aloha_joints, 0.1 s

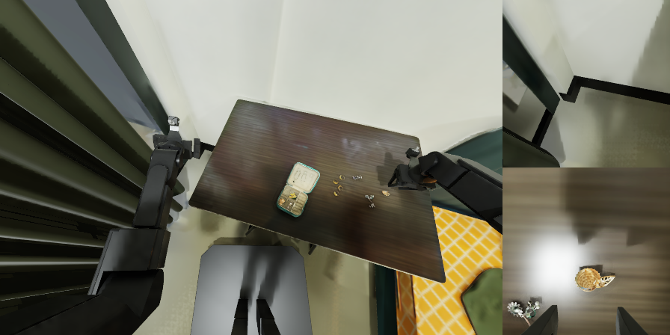R joints -20 55 38 -64 -70 -11 62, 470 -516 65, 2 1 -100, -25 -97 -1, 34. L joints 6 -9 0 86 -1 0 -36, 605 280 132, 83 11 -55, 2 -99 -17, 99. Torso joints 13. Base. Camera 215 27 643, 48 -1 -88, 1 -100 2
[0.098, -0.156, 0.007, 1.506, -0.013, -0.004, -0.626, 0.99, -0.341, 0.954, 0.672, -1.115, -1.222, -0.184, 1.089, 0.34, 0.013, 0.000, 0.000, 0.000]

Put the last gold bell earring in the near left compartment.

[0.098, -0.156, 0.007, 1.506, -0.013, -0.004, -0.626, 0.99, -0.352, 0.914, 0.687, -1.038, -1.208, -0.153, 1.068, 0.35, 0.013, 0.000, 0.000, 0.000]
